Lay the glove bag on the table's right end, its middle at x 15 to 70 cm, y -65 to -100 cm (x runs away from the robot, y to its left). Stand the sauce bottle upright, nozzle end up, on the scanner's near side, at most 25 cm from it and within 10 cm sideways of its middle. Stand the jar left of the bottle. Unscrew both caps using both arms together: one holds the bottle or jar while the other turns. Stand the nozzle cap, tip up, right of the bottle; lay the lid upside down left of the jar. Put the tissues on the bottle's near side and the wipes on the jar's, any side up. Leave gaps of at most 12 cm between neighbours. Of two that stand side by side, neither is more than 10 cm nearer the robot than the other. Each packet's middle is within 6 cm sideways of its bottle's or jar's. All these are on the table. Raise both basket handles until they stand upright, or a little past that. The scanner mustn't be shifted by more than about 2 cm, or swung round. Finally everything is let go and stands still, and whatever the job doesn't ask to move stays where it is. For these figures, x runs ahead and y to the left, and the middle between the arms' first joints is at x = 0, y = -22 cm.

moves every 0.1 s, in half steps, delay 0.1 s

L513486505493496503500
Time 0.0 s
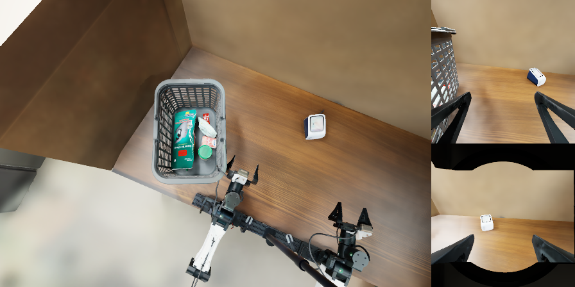C579 R640748229526499597597503474103 L532752279540506591591489460103

L526470508484492508500
L531434514481484511495
L521396526486472509495
L509402529490468507500
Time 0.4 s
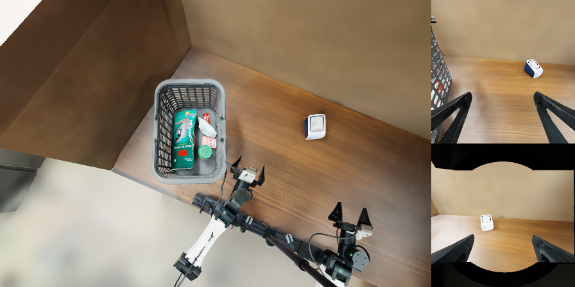C579 R640748229526499597597503474103 L541749279541525588591493459098

L496404533487466506500
L489398534486466507500
L492396530490472502500
L482396533491476500492
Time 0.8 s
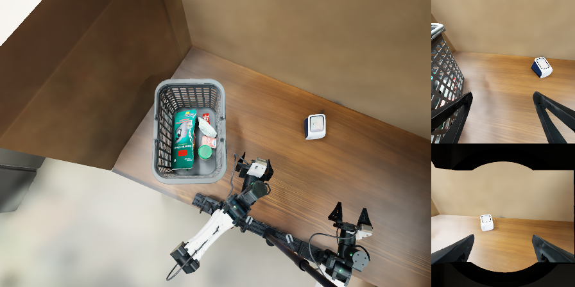C579 R640748229526499597597503474103 L541738283525540588596499473098

L468406535485476505492
L469412532489480501500
L462418536491482500500
L447432534486486502500
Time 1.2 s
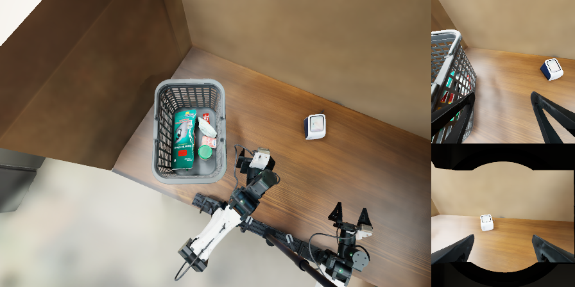C579 R640748229526499597597503474103 L536729287512552585599504483091

L443432538484488503500
L444436535486494502493
L442444532486498504493
L437450530486500504500
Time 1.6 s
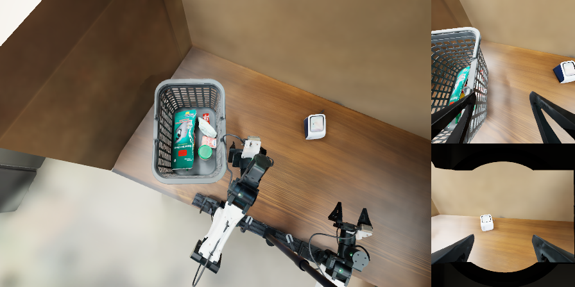C579 R640748229526499597597503474103 L524722293500563578600507494084

L462458522495504503500
L462462522495506503500
L449464519491506504500
L431460526489502505500
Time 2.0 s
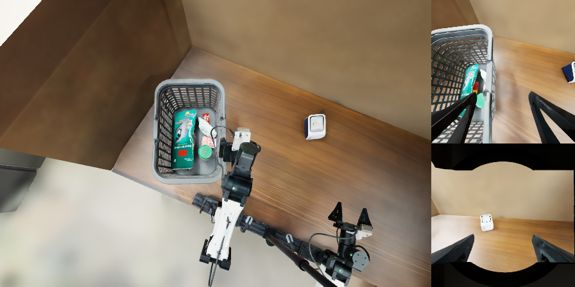C579 R640748229526499597597503474103 L513719297496570571600509497084

L457466521495506504500
R499486498504500498500 L457472522494506505492
R501474497507502497500 L445476524490504507492
R500460496509502496500 L427476532488498508500
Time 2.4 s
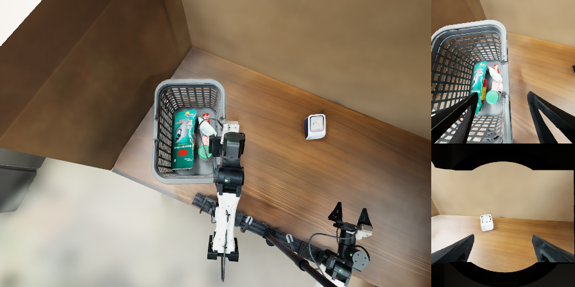C579 R640748229526499597597503474103 L503717300492576565599511499076

R500462496509502496500 L452478525494502505500
R500436491516502492500 L452488525492504506500
R498408487523504487500 L444494527488502508500
R499386483526506485500 L428502534484498512500
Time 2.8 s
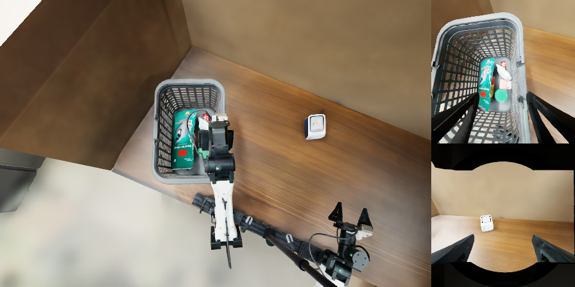C579 R639745229526496597597502474103 L493718304488581557599514501076

R499402485523506487500 L448500527489500510500
R499404483524506489500 L450508526489500510492
R497400479524506489500 L444514527485498511492
R494380474528506485500 L433526532480496514500
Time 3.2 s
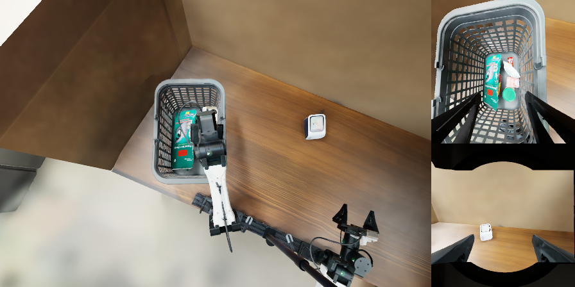C579 R639734227527486595596501473103 L485722308484587548598517501069

R496400478523504487500 L449520524486498513500
R495404476524506489500 L454526524487496515500
R493402472524506489500 L456530523487496515500
R493384466529508486500 L448548531482494517500
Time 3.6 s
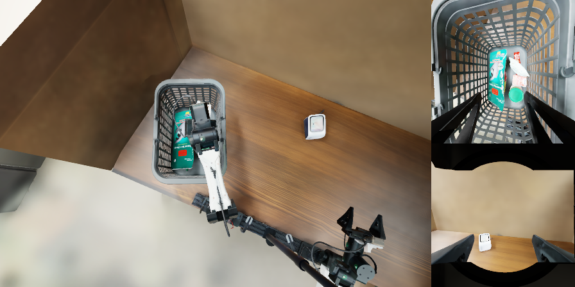C579 R639723225528475593596499471103 L479730312480591537598522500069

R494404469524506489500 L457534525487494515500
R494410469522506490500 L461536525490494516493
R495404465524506489500 L464538528491494518493
R491386458530508488500 L468560531484492518500
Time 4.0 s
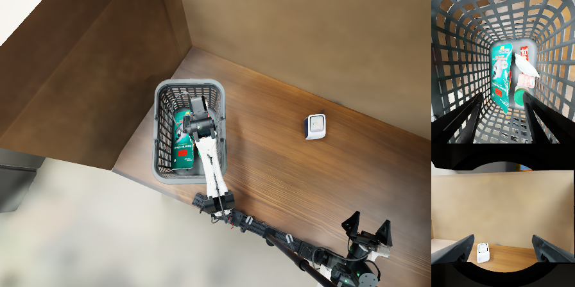C579 R637712221528464589595498470103 L475738316474593527596527500062

R492408464524506491500 L475550523486494513500
R495422465521508492500 L483554521485494516500
R495428467519506493500 L492552521487494515500
R494422463521506492500 L497560521485494516500
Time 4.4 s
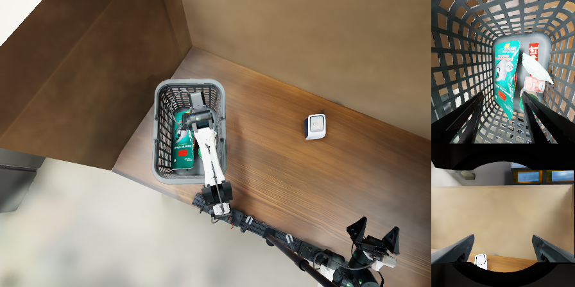C579 R636702217528455585595497468103 L472747319467593519594533499062

R495426465519506493500 L495560518486492513500
R495440471514506493500 L494542512490494511500
R496446473513506494500 L494530512494494510494
R494448474513504494500 L496526511494494510494
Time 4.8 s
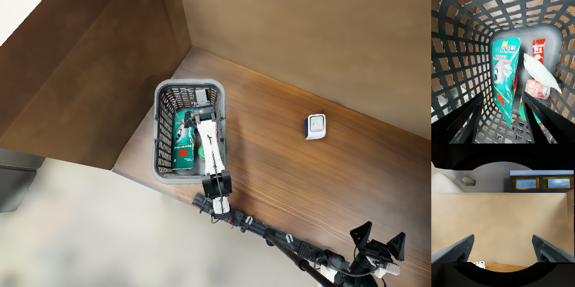C579 R636696215528450582594497466103 L472755321463592511593537498059

R494448474514504496500 L499526512495494509500
R495452476514504496500 L500522513495496509500
R496454478514504496500 L499516512497496508500
R496454478512504497500 L497516512497496508500
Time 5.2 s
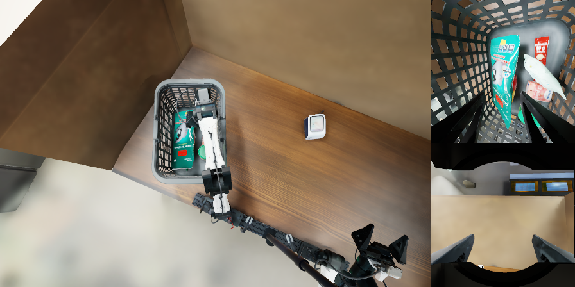C579 R636694213528447580594497465103 L473759322461592506592539497057

R496454478511502495500 L498514514499496507500
R496456478511502495500 L498510514501496506500
R493462481509502496500 L497502512503498507500
R490466485510498498500 L497496512503498507500
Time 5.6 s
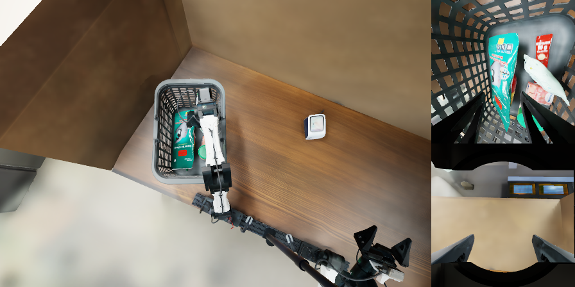C579 R636692212529446579593497463103 L473762322460591504591541497057

R492466484510500498500 L497496512503498505500
R495468485508502498500 L498496510
R495470485508502498500 L496496511
R498474486505502497500 L498494510
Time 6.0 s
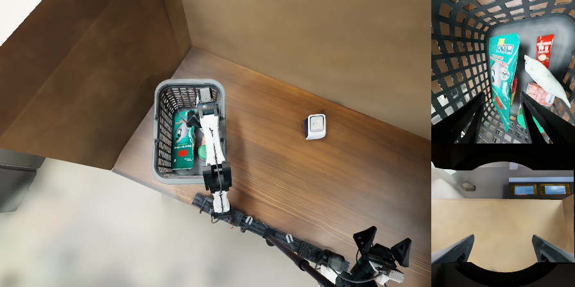C579 R635690211528444578594497465103 L473762322458591504591542497057

R502484490 L498494510
R500492496 L499496507
hold
R495500503
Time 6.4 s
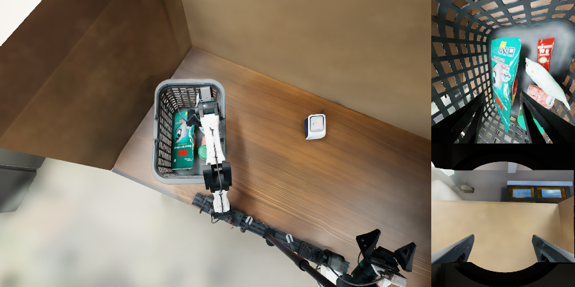C579 R635688210529443577593497463103 L472761324457590505590543498057

hold
hold
hold
L500522500504502500500
L497542499506504499500
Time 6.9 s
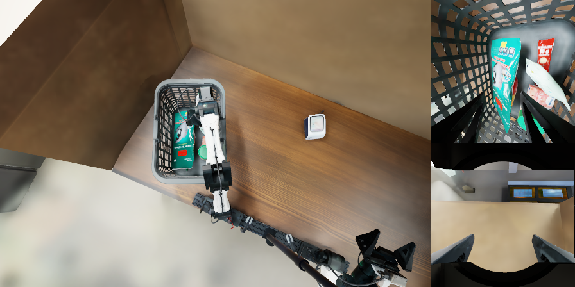C579 R635687210528443577593497463103 L472761325457590507590543499057

L497560488504504498500
L493554481
L488540484502506499500
L482534486
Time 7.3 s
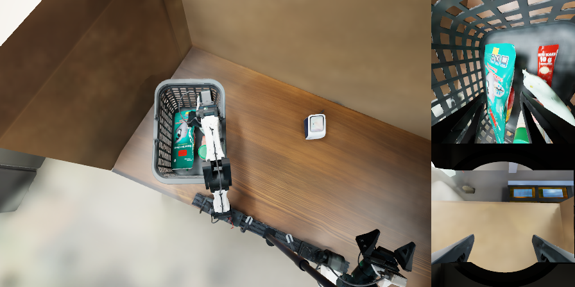C579 R635687210528443577593497464103 L472773327457590510590544499057

L477532484
L473532486
L482522484
L489518481496502495500
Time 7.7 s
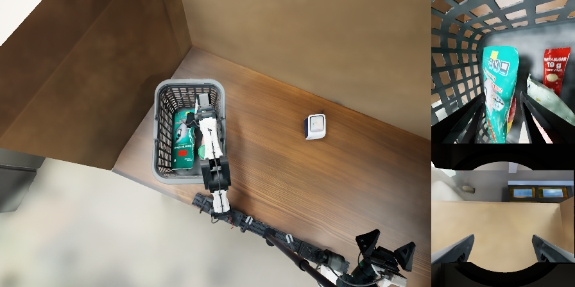C579 R635687210528443577593497464103 L469777327456589512589545500057

L495514480496502495500
L496514482496502495500
L496512482496502495460
L496512482496502495460
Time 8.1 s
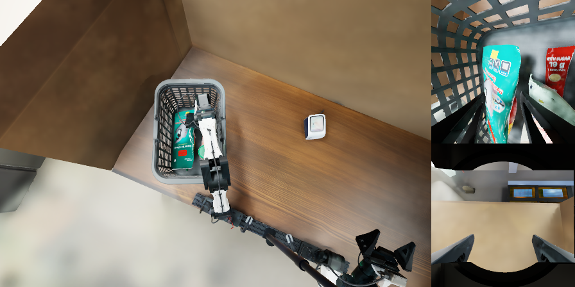C579 R635687210528443577593497464103 L469778327456589511590544499035

L496506486496502497466
L498504487498500496471
L497504488498498496472
L498502490498498496473
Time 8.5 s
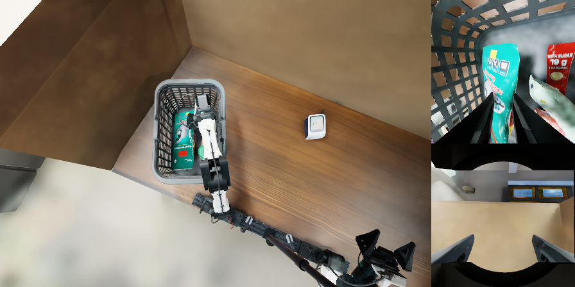C579 R635687210528443577593497464103 L469778326457589512590544497028

L498502490497498499473
L500474491
L503444492
L507412497503500501490
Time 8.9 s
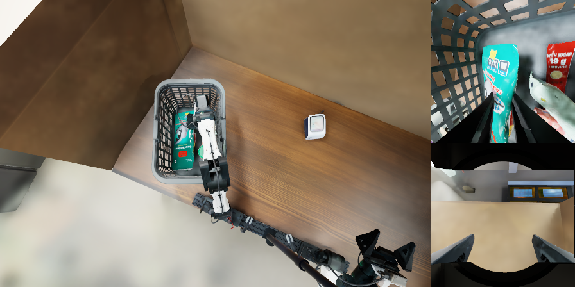C579 R635687210528443577593497464103 L469777324459591509591541496027

L507386510511502504490
L509356514520510510490
L513338518527516514490
L526322518535526517490
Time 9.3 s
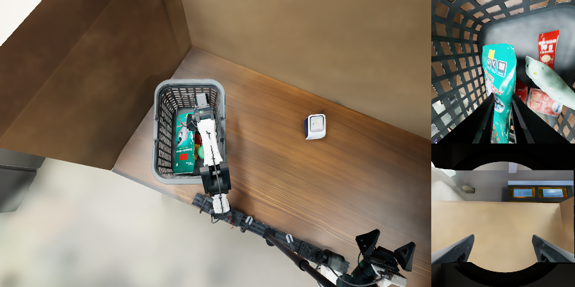C579 R635687210528443577593497464103 L471764321461592510592539495026

L522362523529524515490
L534360520530530517490
L547358511530536517490
L563338503535542519490
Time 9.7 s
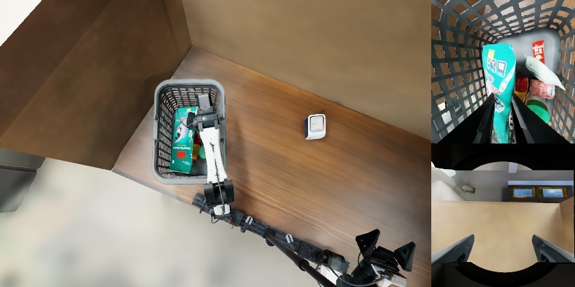C579 R635687210528443577593497464103 L474747320460588525589544488026

L551366505532532516490
L556370498529534515490
L566374495530536517490
L558396501525530515490
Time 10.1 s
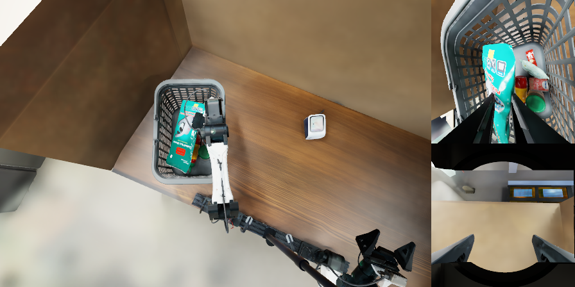C579 R635687210528443577593497464103 L483730318461582542584551480025

L537418503520520510490
L513448509512508507490
L510460513510506506490
L511460515512504506490
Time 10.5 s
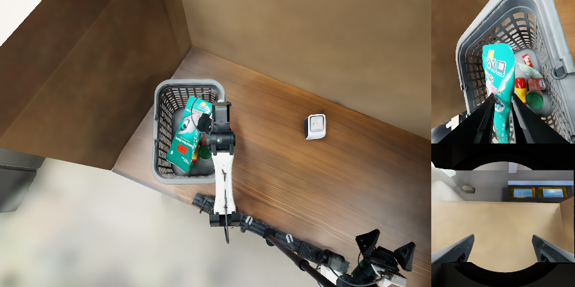C579 R635687210528443577593497464103 L486725317462579548581553476025

L511460515512504506490
L508468512509502505490
L503480507506502504490
L500492504
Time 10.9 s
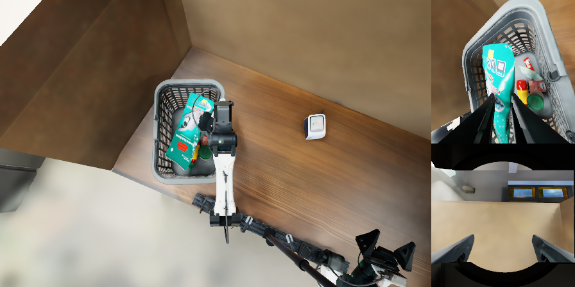C579 R635687210528443577593497464103 L487720318462576552580556477025

L501498502
hold
hold
hold
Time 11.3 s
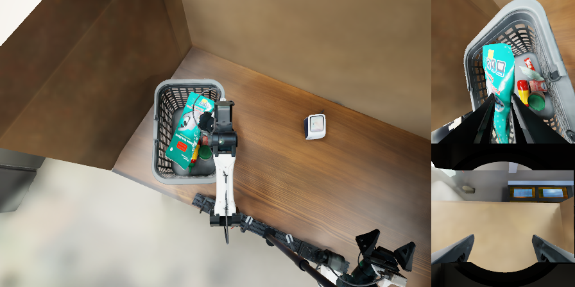C579 R635687210528443577593497464103 L487720318461576553579556477025

hold
hold
hold
L530466488508514503490
L560432476517526508490
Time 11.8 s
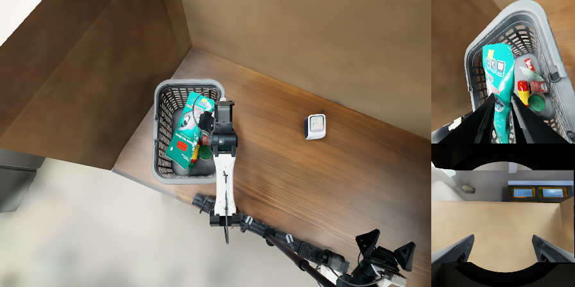C579 R635687210528443577593497464103 L488720318462575554579557476025

L585406464523538511490
L590398455527540514490
L579418461522538514490
L571438467518534514490
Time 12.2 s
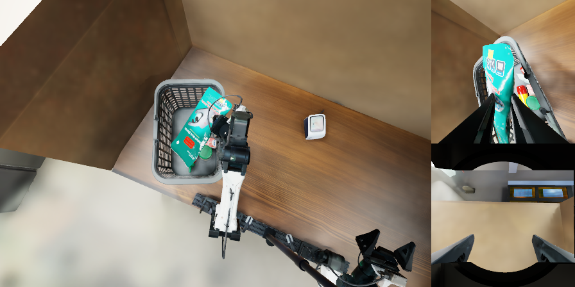C579 R635687210528443577593497464103 L504705312473565571569565467025

L560454472512528512490
L563466470510528513490
L565470469510528513490
L563472470510528513490
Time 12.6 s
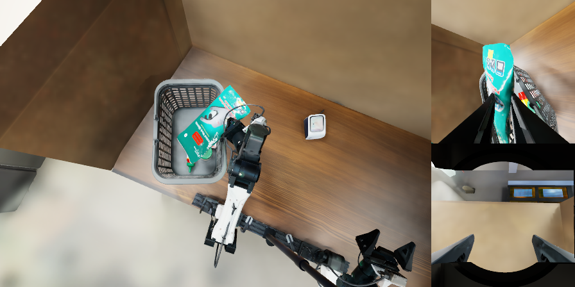C579 R635687210528443577593497464103 L517698307483557580559571461025

L562484468509526514490
L565494469505528515490
L561502471503526516490
L563506470503526516490
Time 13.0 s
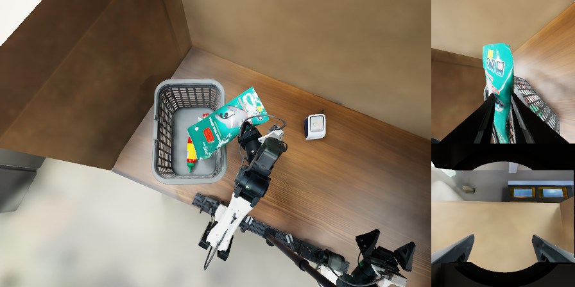C579 R635687210528443577593497464103 L530693302495551586547577457025

L567510468505528515490
L565512469505526515490
L565514469503526516490
L567518468503526516490
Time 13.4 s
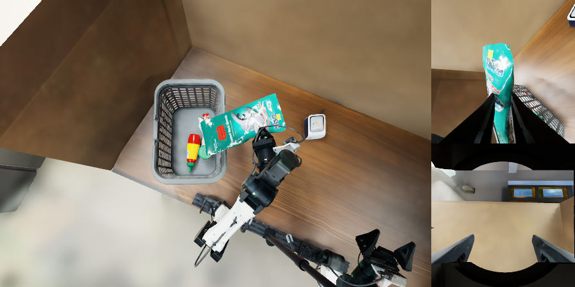C579 R635687210528443577593497464103 L542692296508547588535581453025

L570520469503526516490
L569524468505526515490
L569526468505526515490
L570530465503528516490
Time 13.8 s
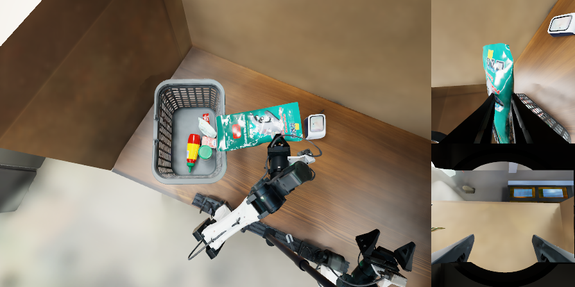C579 R635687210528443577593497464103 L556693290521544587522585452025

L544524477502518513490
L546528476502518513490
L556532473503520512490
L572538466503526512490
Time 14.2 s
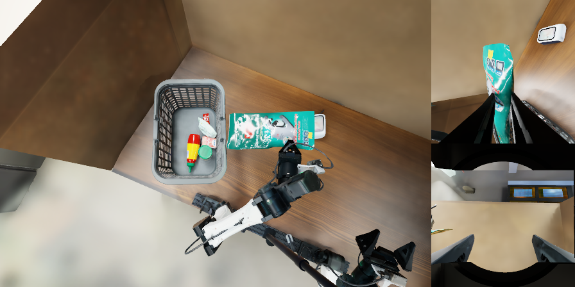C579 R635687210528443577593497464103 L566694285531542585514587452024

L554536474502520513490
L554540474500520513490
L564546472502522513490
L578554468500526513490
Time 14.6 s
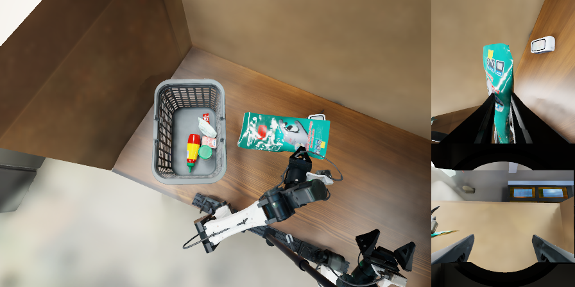C579 R635687210528443577593497464103 L575695280541539582507589454024

L561554475499520516490
L563556475498522514490
L571554468499526512490
L582562463499530512490
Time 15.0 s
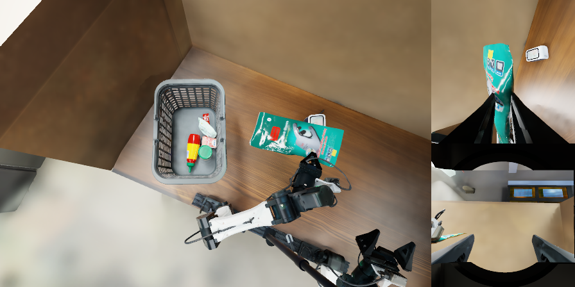C579 R635687210528443577593497464103 L585699275549538578500590456024

L565560469497524512490
L565564469497526512490
L571562467498528510490
L581568460499530512490
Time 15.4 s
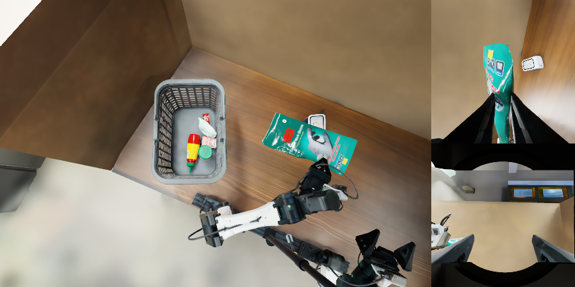C579 R635687210528443577593497464103 L596703271558536573496591458024

L565568465496526515490
L565570465497526512490
L569566463498528510490
L577572457498532510490
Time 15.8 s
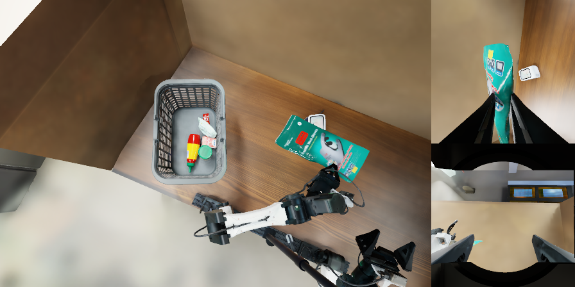C579 R635687210528443577593497464103 L606707266567536566490591460024

L563572464497528512490
L563574464497530512490
L565572460498532510490
L575578453498534510490
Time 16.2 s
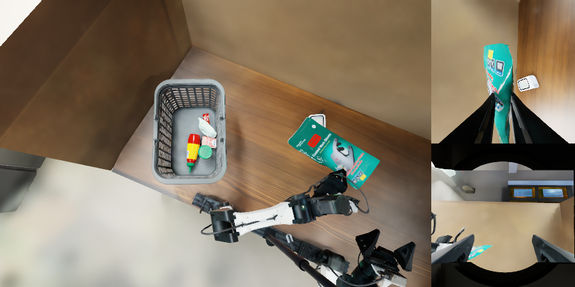C579 R635687210528443577593497464103 L616712261575535557486592463024

L560576458497530512490
L560576458500530513490
L564574457500532509490
L572580451500536509490
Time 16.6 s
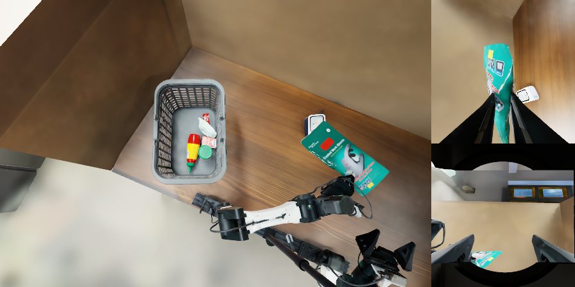C579 R635687210528443577593497464103 L627718256582533547481592467024

L555580456500532513490
L554580455500532513490
L559576452500534509490
L568580448500538509490
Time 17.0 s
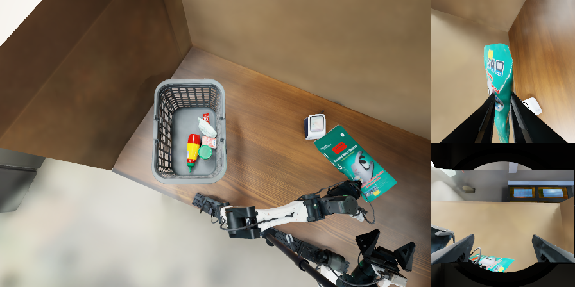C579 R635687210528443577593497464103 L636724251587533536477593471024

L554574455501532511490
L555566452502534508490
L561552447502536504490
L568556443502538504490
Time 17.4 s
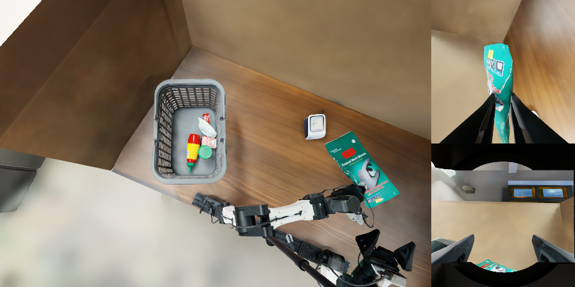C579 R635687210528443577593497464103 L644734245590536524470592477024

L557544451501532502490
L557540451503534501490
L562536449502534499490
L571544444502538499490
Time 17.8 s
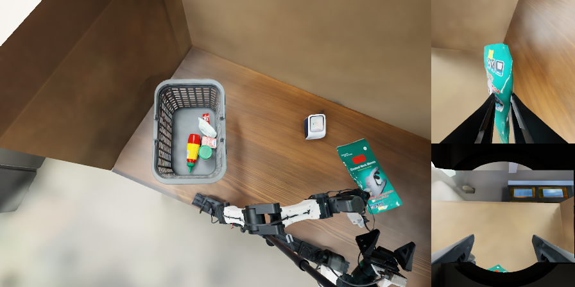C579 R635687210528443577593497464103 L654741239593535512467593483024

L554544450501532502490
L554546450503532501490
L559542448504534498490
L568546443503536496490
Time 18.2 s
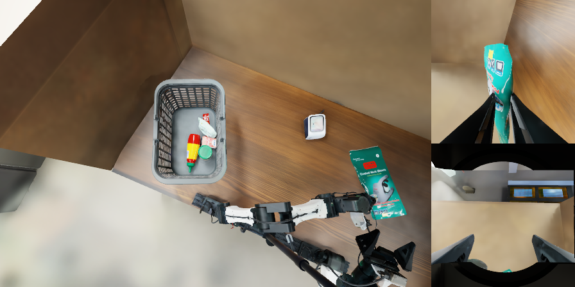C579 R635687210528443577593497464103 L663747233594535500465593490024

L549546450500532500490
L549548448501532502490
L555544448502532499490
L563550441503534496490
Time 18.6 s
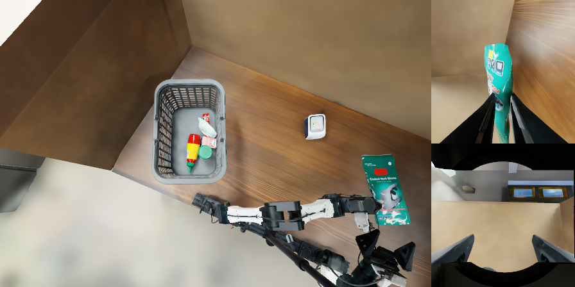C579 R635687210528443577593497464103 L672752227594533488466594497023

L545554450501530502490
L541562447501530502490
L545558446503530501490
L551564438502532499490
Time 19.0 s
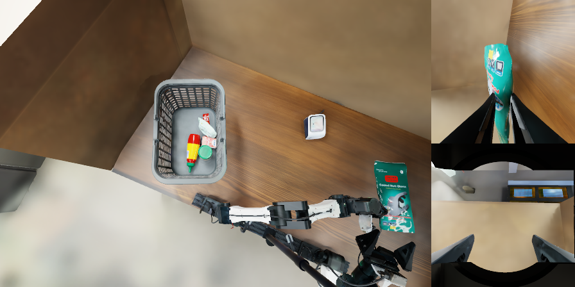C579 R635687210528443577593497464103 L681758221592531478468595503023

L534562446501528502490
L529570444502526504490
L531572443501524502490
L534576437501524502490
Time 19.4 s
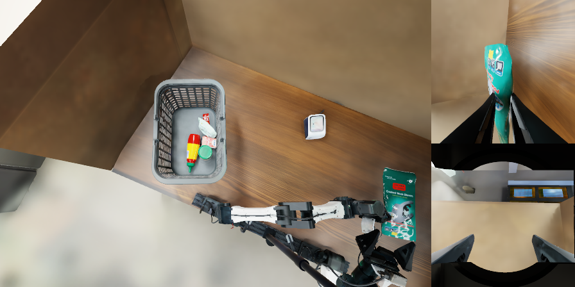C579 R635687210528443577593497464103 L688765213590530469471595508023

L523572445500520504490
L514578445498518505490
L513574447497514504490
L512572450497512504490
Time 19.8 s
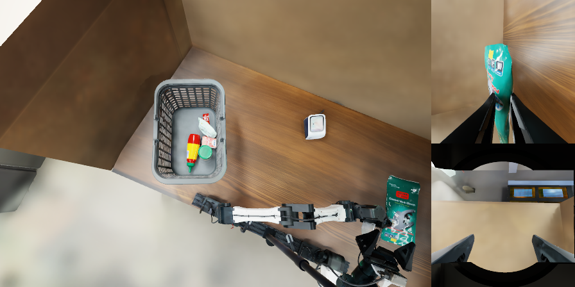C579 R635687210528443577593497464103 L692774206588530463472595511023

L509572454498510505490
L505558464498508505490
L502548472498506505490
L501544479498504505490
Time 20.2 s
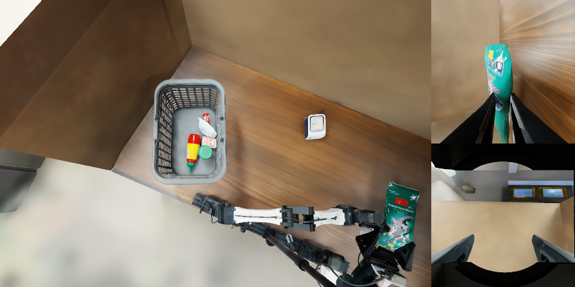C579 R635687210528443577593497464103 L694780199587529460473596512023

L501546484498504505490
L499552485499502507490
L498554486499502507490
L498552486499502507490
